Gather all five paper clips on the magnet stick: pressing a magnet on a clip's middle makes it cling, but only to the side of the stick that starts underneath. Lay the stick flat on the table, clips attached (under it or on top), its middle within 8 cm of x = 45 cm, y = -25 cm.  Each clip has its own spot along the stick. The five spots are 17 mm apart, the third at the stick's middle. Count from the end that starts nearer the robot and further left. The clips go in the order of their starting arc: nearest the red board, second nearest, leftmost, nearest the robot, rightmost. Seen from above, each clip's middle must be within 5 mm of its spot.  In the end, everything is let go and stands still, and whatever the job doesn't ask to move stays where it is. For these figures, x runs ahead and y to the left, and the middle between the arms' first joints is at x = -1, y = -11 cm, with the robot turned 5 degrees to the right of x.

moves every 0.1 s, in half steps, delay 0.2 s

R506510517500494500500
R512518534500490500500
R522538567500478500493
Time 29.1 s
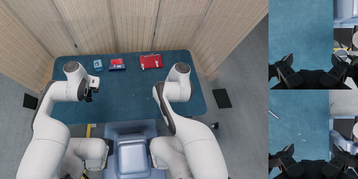C567 R554713330501600500502500400085e555628213 L430713328501600499499499400085e430628211

R533558593496472500493
R546582620494464499486
R552598639492458499493
R553610647490454497487
R552616651490454497494
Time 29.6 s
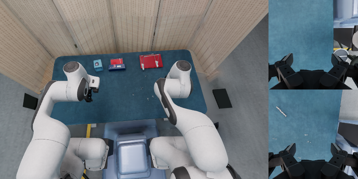C567 R559720344499600504519504402071e556624227 L430713328501600499499499400085e430628211

R550620649491454495487
R549620645493452495493
R546624640494452497487
R542626636496454500493
R537634629496454502488
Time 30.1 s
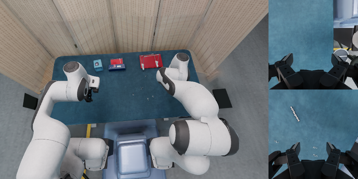C567 R568740368501600502547501412059e557623262 L430713328501600499499499400085e430628211

R536640623496454502494
R533640607496458502489
R531640594498462502495
R524624571498468502492
R514606552500474504500
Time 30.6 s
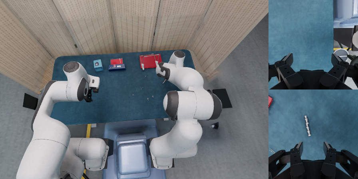C567 R574763387501600500570499428041e557632290 L430713328501600499499499400085e430628211

R506578533500482504500
R501556522502488504500
R500532516502494504500
R499516512502496504500
R499508508
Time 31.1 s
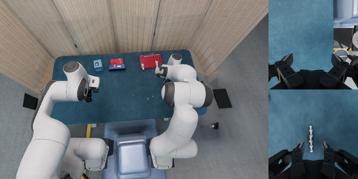C567 R576778393502600500578498437039e558641302 L430713328501600499499499400085e430628211

R499508508
R499508506
R500510504
R500510504
R502508504
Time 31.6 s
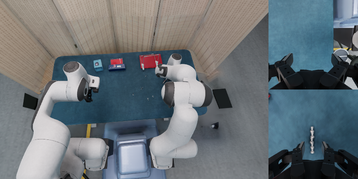C567 R576778393501600500578499438039e559642303 L430713328501600499499499400085e430628211

R500508504
R500504504
hold
hold
hold
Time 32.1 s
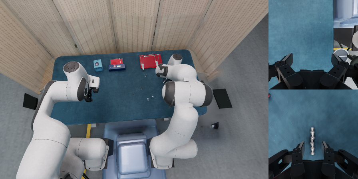C567 R576779394500600500578500438039e559643304 L430713328501600499499499400085e430628211

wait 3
R500512498
R500524498
R498534500
R498540500
R498538500
R500530500
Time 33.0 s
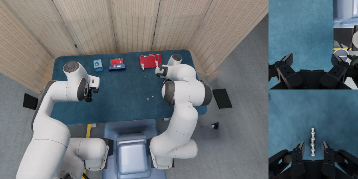C567 R576782394500600500578500438039e559644305 L430713328501600499499499400085e430628211

R500520502
R502512504
R502506504
R500504504
R500502504
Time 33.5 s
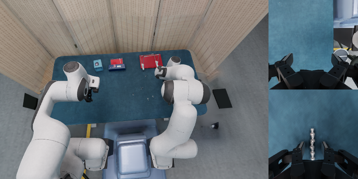C567 R576786393500600500578500438039e559646307 L430713328501600499499499400085e430628211

R500504502
hold
hold
hold
hold
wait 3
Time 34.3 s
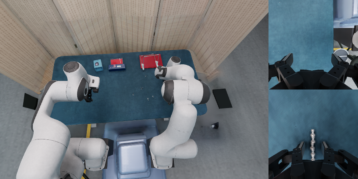C567 R576786394500600500578500438039e560647308 L430713328501600499499499400085e430628211

R500498500500500500461
R500498500500500500461
R500498500500500500462
R500498500500500500477
R500500498500500500491
R500500498500500500490
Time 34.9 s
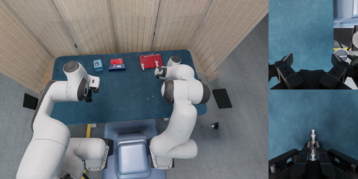C567 R576786394500600500578500438010e560647308 L430713328501600499499499400085e430628211

R500500498500500500490
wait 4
R500488498
R500476498
R492458501500510500490
R484442502500522500490
R452430510498542500490
R422424515496558500490
R395434520496566500490
R382448524496570498490
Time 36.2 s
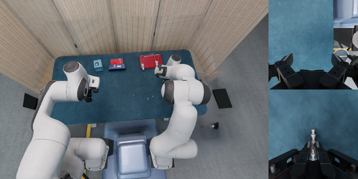C567 R572781397499600501568501427010e557645306 L430713328501600499499499400085e430628211

R382468524496572498490
R388480525496572498490
R402494524496568498490
R412506526497564496490
R435520524497554496490
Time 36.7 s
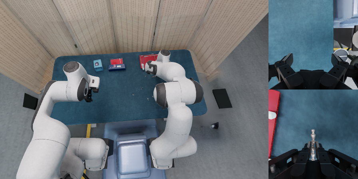C567 R551775401498600501536502407010e549644305 L430713328501600499499499400085e430628211

R449528522497546496490
R472528517497534496490
R488526515497524496490
R499514512497514496490
R503506510498510496490
